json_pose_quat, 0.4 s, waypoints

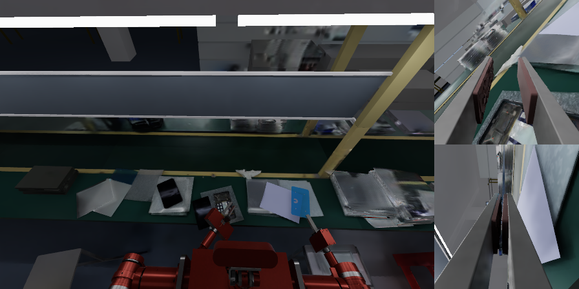R 361 -451 67, 97 24 -1, -1 -1 -100, 1. L 386 5 131, 85 -53 -10, -46 -62 -64, 22. Camera -53 55 1137, 68 4 -74, 5 -100 -2
{"right": {"position": [0.361, -0.451, 0.067], "rotation": [0.553, -0.560, 0.437, -0.436], "gripper": 0.001}, "left": {"position": [0.386, 0.005, 0.131], "rotation": [0.046, -0.600, 0.433, -0.671], "gripper": 0.022}}

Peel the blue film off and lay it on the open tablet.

{"right": {"position": [0.361, -0.451, 0.066], "gripper": 0.000}, "left": {"position": [0.354, 0.061, 0.070], "rotation": [0.215, -0.610, 0.469, -0.601], "gripper": 0.021}}
